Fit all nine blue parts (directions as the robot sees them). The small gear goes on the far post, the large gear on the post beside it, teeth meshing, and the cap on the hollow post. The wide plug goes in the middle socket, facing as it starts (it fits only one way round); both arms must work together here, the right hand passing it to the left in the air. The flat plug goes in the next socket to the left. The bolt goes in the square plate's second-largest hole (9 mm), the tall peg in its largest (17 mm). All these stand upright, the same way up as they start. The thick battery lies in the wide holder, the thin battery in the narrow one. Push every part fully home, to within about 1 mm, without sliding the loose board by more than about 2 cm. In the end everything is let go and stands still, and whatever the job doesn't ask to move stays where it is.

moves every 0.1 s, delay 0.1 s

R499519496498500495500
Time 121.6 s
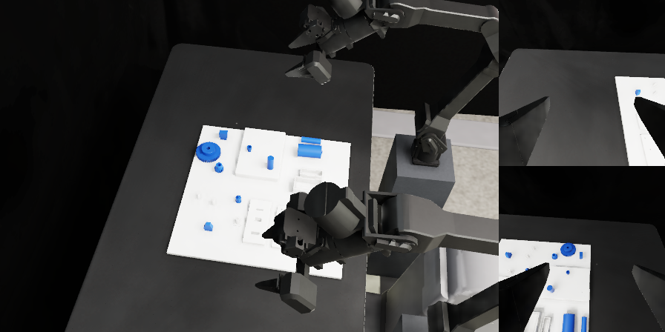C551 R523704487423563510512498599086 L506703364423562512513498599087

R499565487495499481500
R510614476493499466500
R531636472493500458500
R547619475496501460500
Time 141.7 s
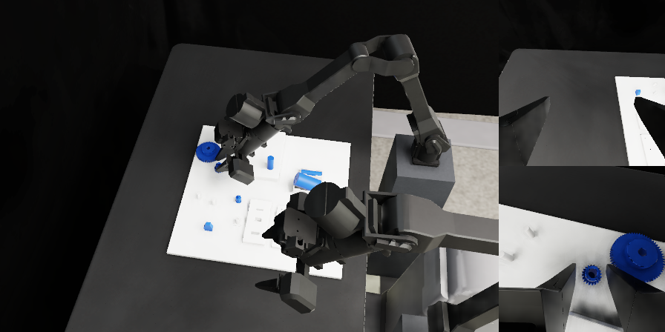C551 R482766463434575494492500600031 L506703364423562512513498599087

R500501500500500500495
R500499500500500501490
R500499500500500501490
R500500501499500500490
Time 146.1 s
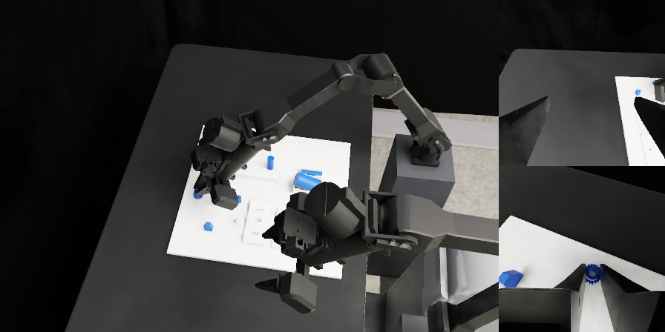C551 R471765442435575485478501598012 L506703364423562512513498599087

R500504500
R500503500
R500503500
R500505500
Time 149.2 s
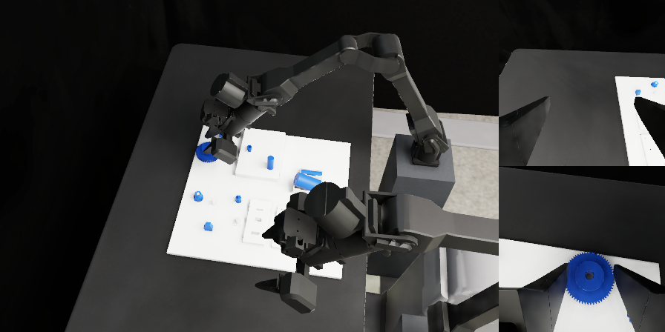C551 R475763476436577500502501600046 L506703364423562512513498599087

hold
hold
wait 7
R501506500
R501512500
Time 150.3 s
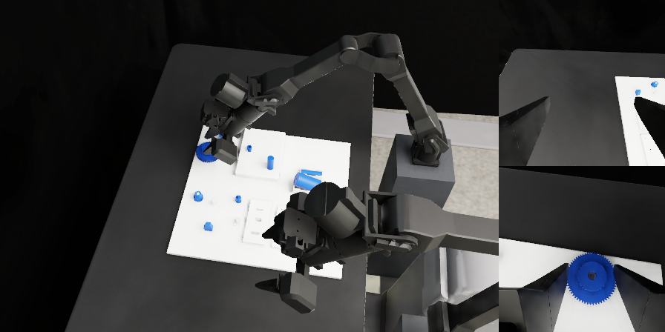C551 R475764476436577500502501600046 L506703364423562512513498599087

R501510500
R500505500
R500502500
R501502500501500500494
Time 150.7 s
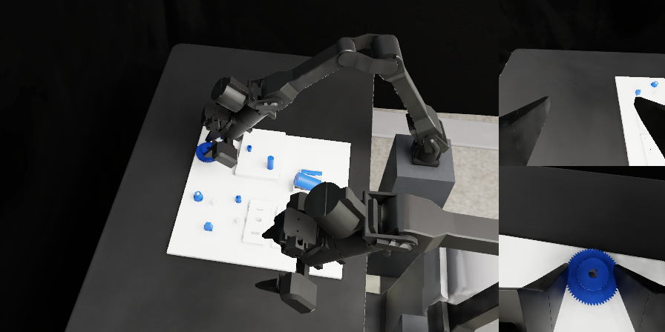C551 R475766476436577500502501600046 L506703364423562512513498599087

R500502500501500500494
R500501500500500500488
R500501500500500499488
R500501501500500499488
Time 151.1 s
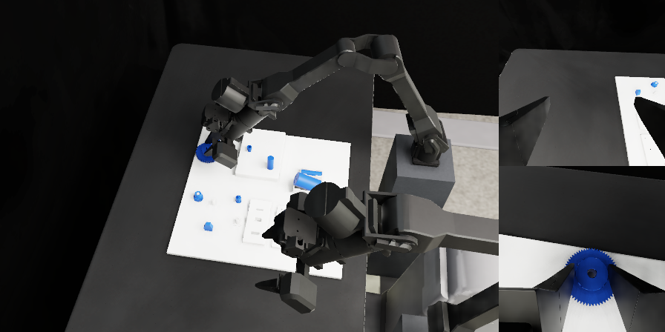C551 R475766476436577500501501600031 L506703364423562512513498599087

R500501501500500500488
R500500500500500500488
R500501500500500500488
R500500500500500500488
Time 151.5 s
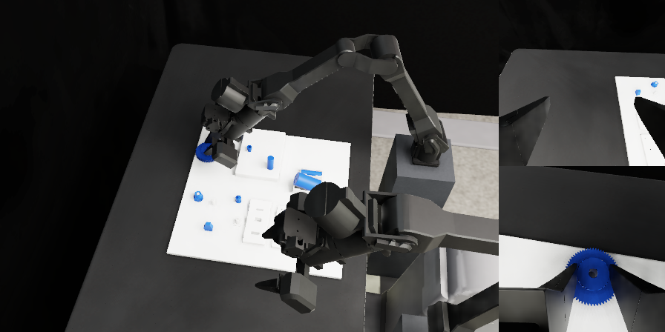C551 R475766476436577500501501600028 L506703364423562512513498599087

R500500500500500500494
R500500500500500500494
R500492500500500500494
R500484500500500500504
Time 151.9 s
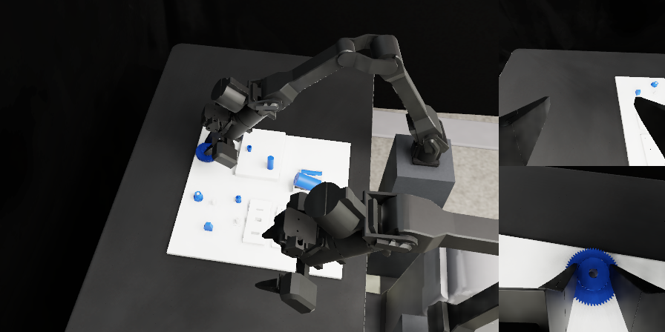C551 R475766476436577500501501600029 L506703364423562512513498599087

R501478490500498500500
R502478481500497500500
R503479475500496501500
R503478476500496501500
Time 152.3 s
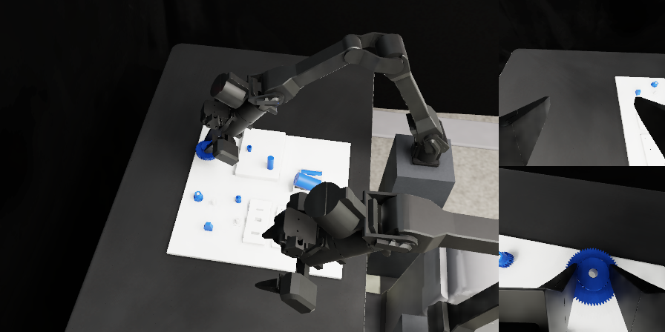C551 R476758470437577498497500600029 L506703364423562512513498599087

R501486486
R500494496
hold
hold
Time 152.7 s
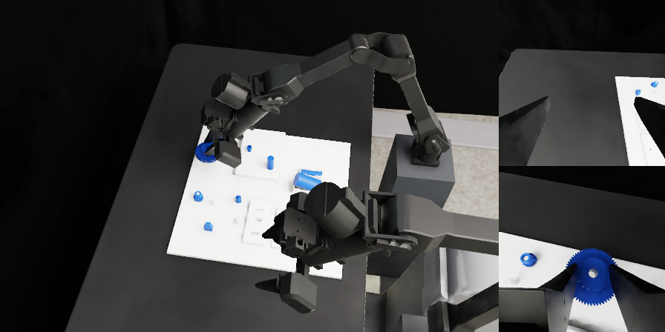C551 R476755467436577497495500600029 L506703364423562512513498599087

hold
hold
R501504481500496500500
R504512440500489500500
R512519408500483500500
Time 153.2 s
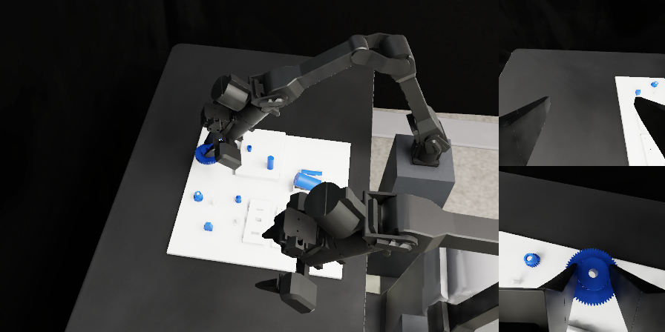C551 R476756458436577493489500599029 L506703364423562512513498599087

R514517420500485500500
R508509463500493500500
R501503495
R500500502
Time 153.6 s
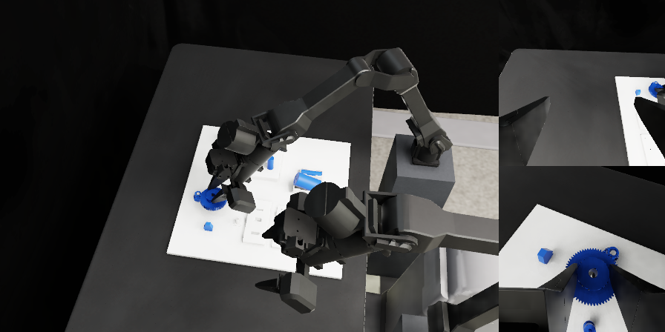C551 R480761437438577485476500597029 L506703364423562512513498599087

R500500500
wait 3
R500501500
R500502500
R500504501
R500506500
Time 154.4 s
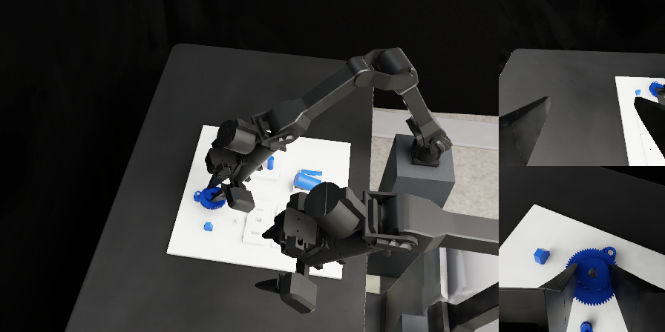C551 R480761437438577485476500597029 L506703364423562512513498599087

R500505501
R500504501
R500504501
R500505500
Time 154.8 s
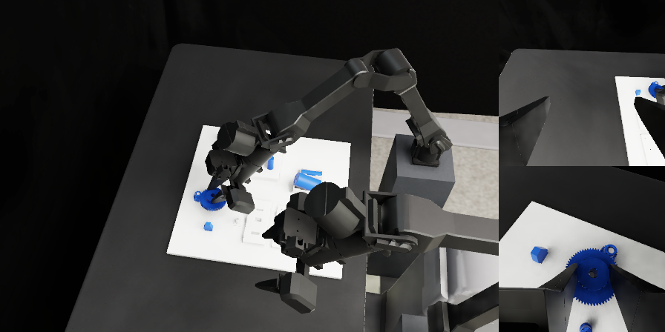C551 R480763438438577485476500597029 L506703364423562512513498599087

R500505500
R501503500
R500503500
R500504500
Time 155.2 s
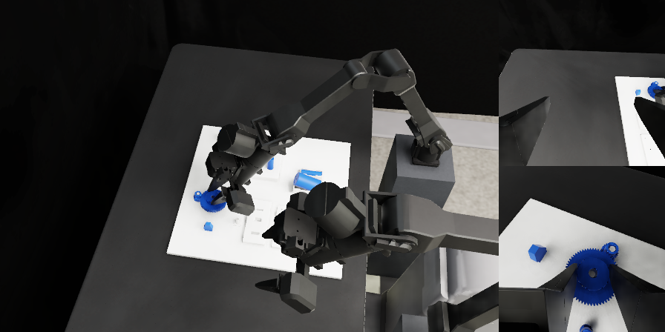C551 R480764438438577485476500597029 L506703364423562512513498599087

R500505500
R500503500
R500504500
R500504500
